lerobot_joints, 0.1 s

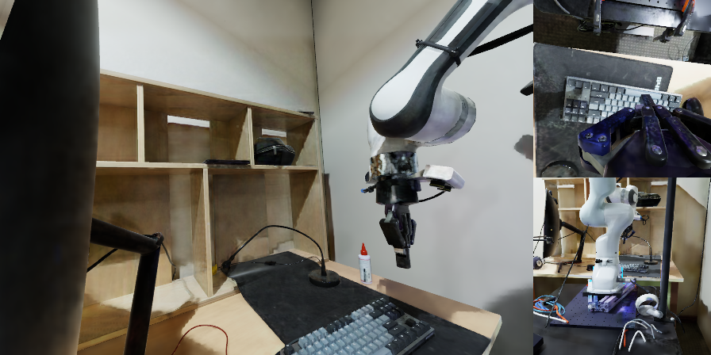R joints -2 -26 -11 -158 3 128 -18, 338 -48 220, -7 14 -99, -5 99 15, 0. Camera 159 400 376, 81 -58 7, -57 -82 -6
{"j1.pos": -2.0, "j2.pos": -25.8, "j3.pos": -10.8, "j4.pos": -158.0, "j5.pos": 3.0, "j6.pos": 127.6, "j7.pos": -17.8, "grip.pos": 0}

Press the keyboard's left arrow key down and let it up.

{"j1.pos": -2.8, "j2.pos": -23.3, "j3.pos": -11.4, "j4.pos": -158.0, "j5.pos": 2.3, "j6.pos": 130.7, "j7.pos": -18.2, "grip.pos": 0}
